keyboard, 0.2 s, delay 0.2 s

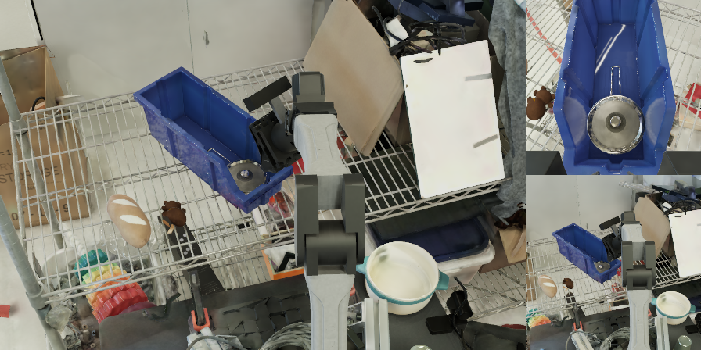R 16 980 914, -51 72 48, 72 4 70, 26. Camera 1116, 0 74 67, 100 0 0

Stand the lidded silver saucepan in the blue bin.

> w1
